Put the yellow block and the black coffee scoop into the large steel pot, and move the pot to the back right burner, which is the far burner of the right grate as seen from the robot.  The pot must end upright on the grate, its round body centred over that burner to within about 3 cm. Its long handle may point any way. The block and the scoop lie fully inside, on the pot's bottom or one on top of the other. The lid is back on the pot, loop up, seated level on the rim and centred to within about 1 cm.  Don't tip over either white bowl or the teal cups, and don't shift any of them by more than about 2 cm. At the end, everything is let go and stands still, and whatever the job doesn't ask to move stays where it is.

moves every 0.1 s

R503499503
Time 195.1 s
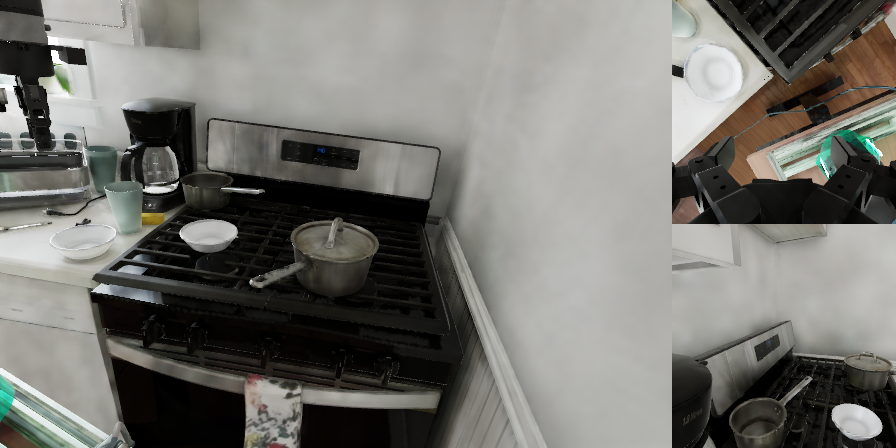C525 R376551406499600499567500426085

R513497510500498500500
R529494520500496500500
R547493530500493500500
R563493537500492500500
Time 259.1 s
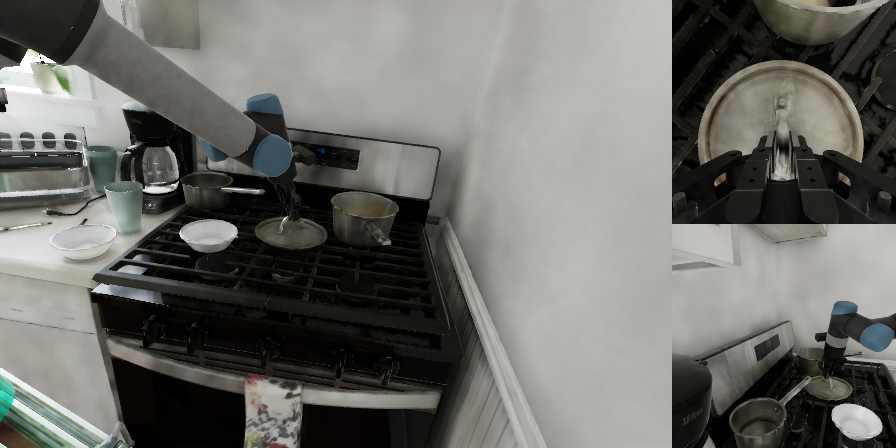C525 R482600468526595515551500414012

R501481501
R501478501
R501480501
R500480500
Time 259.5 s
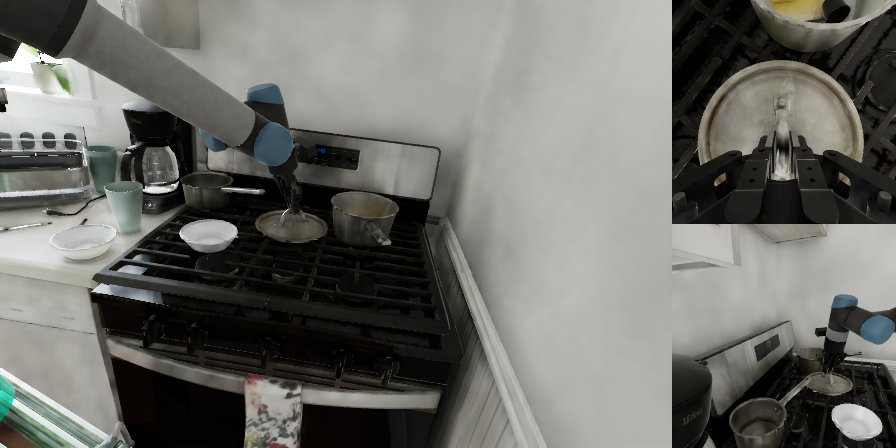C525 R482595468526595515551500414012

R500480500
R501478501
R501480501
R501480501
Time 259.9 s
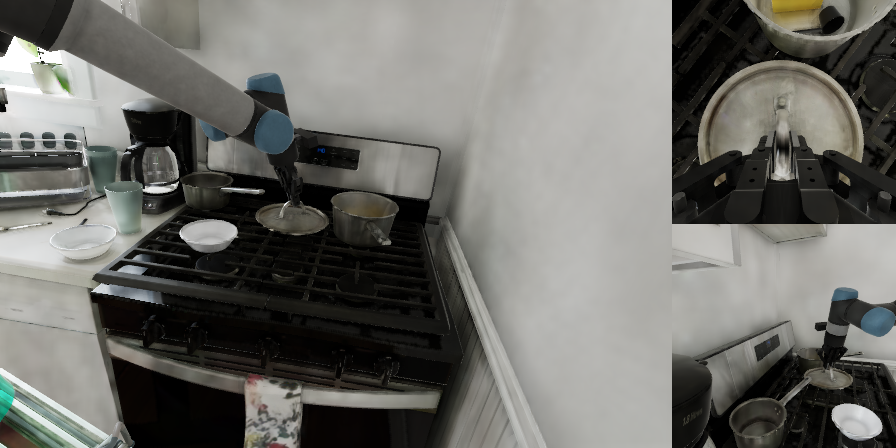C525 R482590469526595515551500414012

R500480500
R501478501
R500480501
R501480501
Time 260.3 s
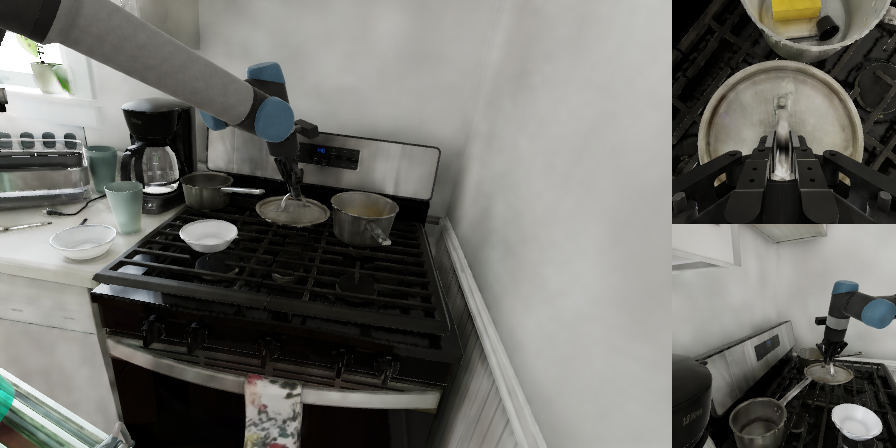C525 R482584469526595515551500414012

R500479500
R500478500
R500480500
R500486501
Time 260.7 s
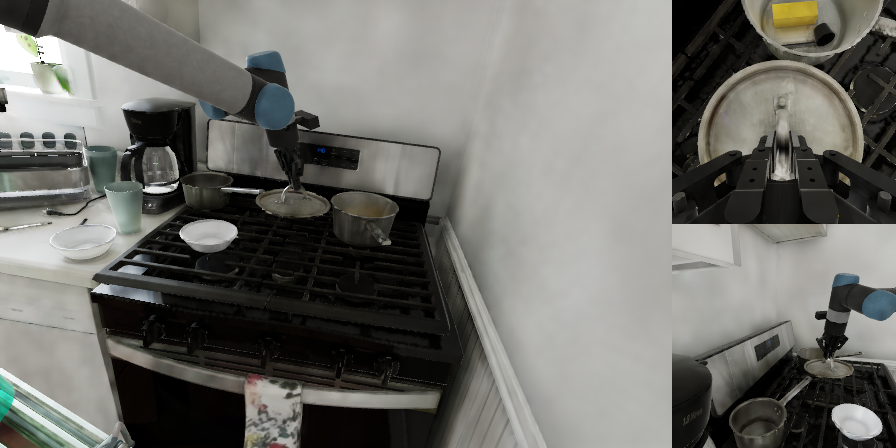C525 R482579468526595515551500414012

R501491501
R500494500
R500495500
R500495500
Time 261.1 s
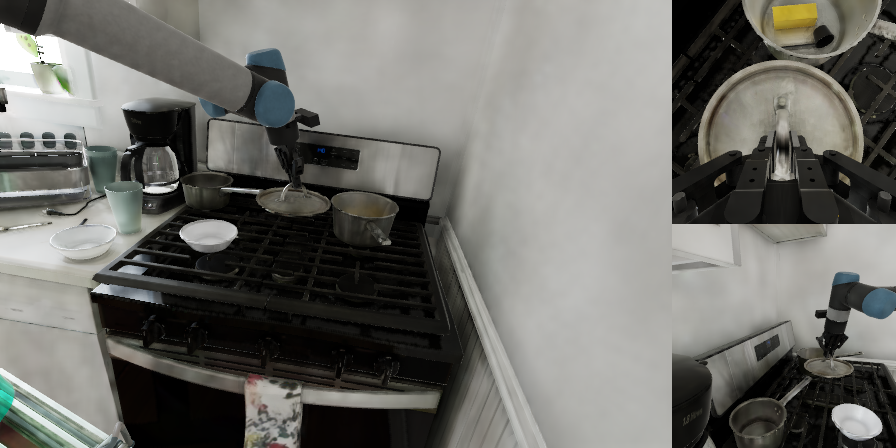C525 R482578469526595515551500414012

R500496500
R500497500
hold
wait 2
R504499502
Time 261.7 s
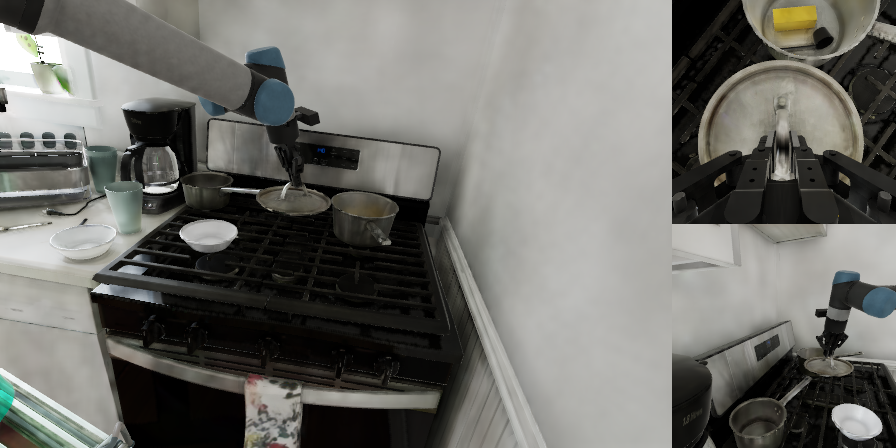C525 R482577469526595515551500414012

R514497507
R528496514500498500490
R542495520500497500490
R552496523500495501490
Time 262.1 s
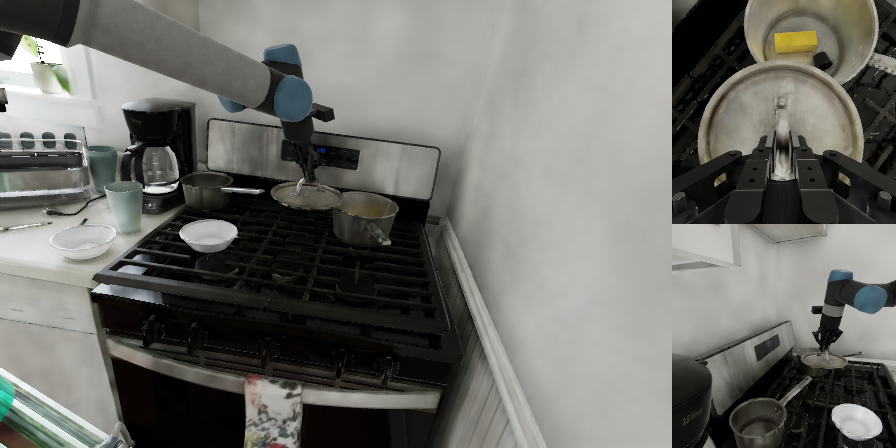C525 R493574474527595517553500415012

R559497524500495501490
R561500522499495501490
R560502519499495500490
R556505515499495500490
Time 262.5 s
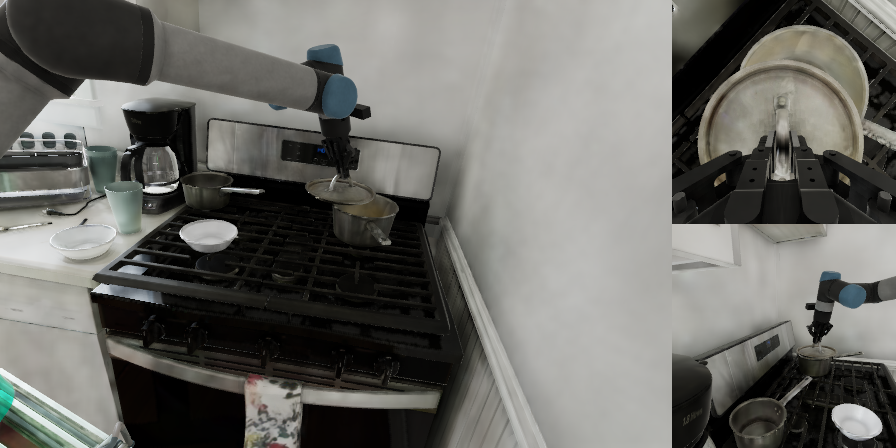C525 R515572482525595518559500419012

R550506511500495501490
R542508508500496501490
R532508504
R519507502
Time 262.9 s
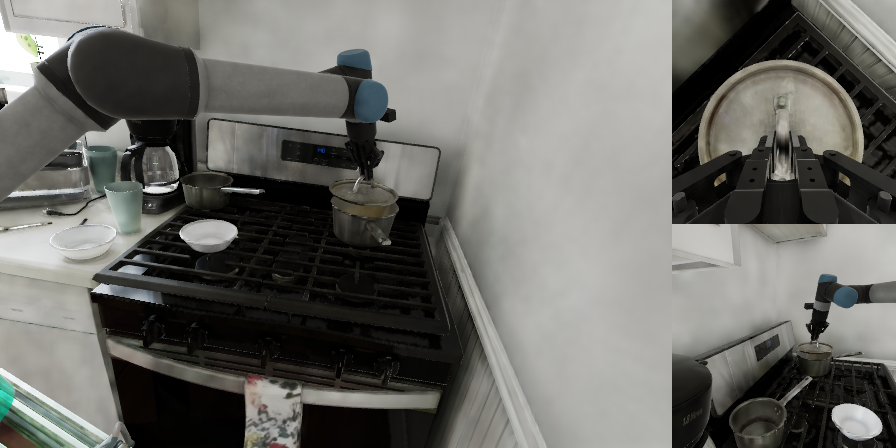C525 R529573485525595520562500422012

R508506500
R502505500
R501505499
R501505499
R501506500
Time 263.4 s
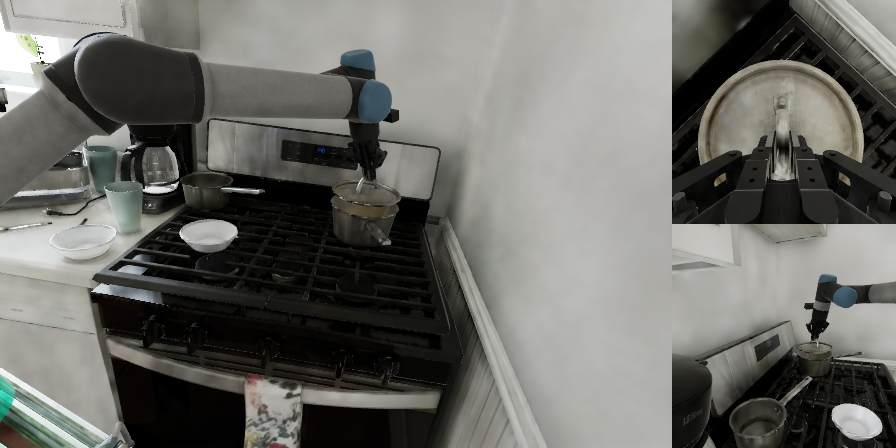C525 R531573485524595519562500422012

R501505500
R500504500
hold
hold
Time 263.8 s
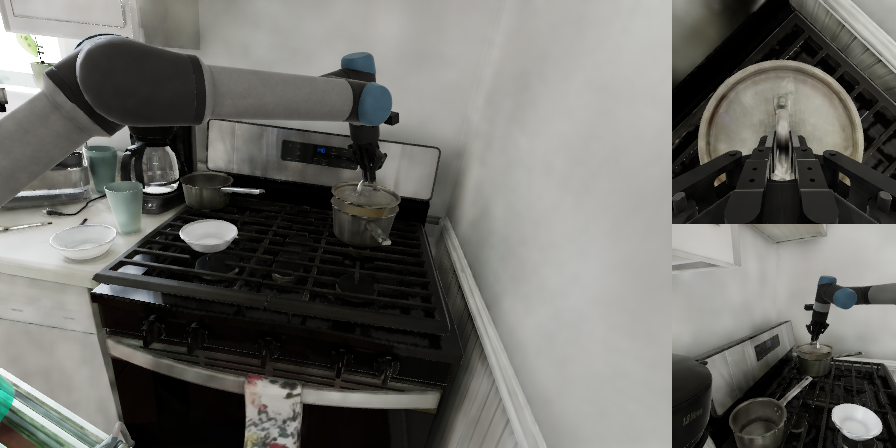C525 R531574485524595519562500422012

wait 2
R501504499
R502508498
R502512498
R501513499
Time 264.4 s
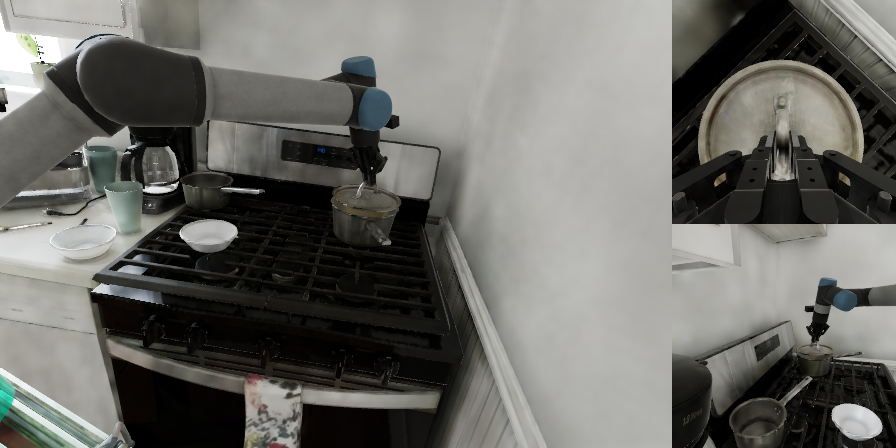C525 R531577485524595519562500422012

R500510500
R500508500
R500507500
R500507500
